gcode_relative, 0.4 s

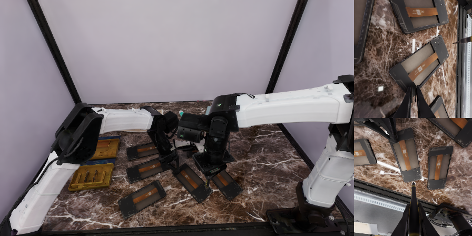R 125 -127 131, 0 1 -100, 33 -94 -1, 15. L 231 -32 23, -42 -39 -82, -89 0 46, 4. Camera -183 1 622, 77 -7 -63, -10 -99 -1

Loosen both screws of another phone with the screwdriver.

T1 G91 G1 X-0.1 Y1.1 Z-4.1 A0.1 B0.7 C-44.9 S0.0
T2 G91 G1 X0.2 Y0.3 Z0.0 A0.0 B0.0 C0.0 S2.8
